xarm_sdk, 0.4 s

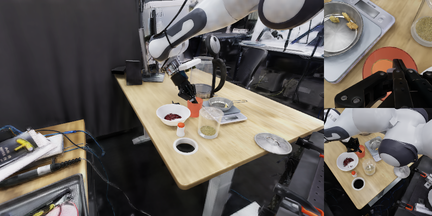R 598 -25 73, -63 -14 -76, -21 98 0, 2. Camera 204 528 418, 66 -58 -49, -67 -75 -2
arm.set_servo_cartesian([597.9, -25.4, 73.2, -179.7, -40.2, -168.3])
arm.set_gripper_position(17)

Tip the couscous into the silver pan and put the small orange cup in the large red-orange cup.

arm.set_servo_cartesian([596.9, -25.4, 74.2, -180.2, -40.5, -168.0])
arm.set_gripper_position(116)
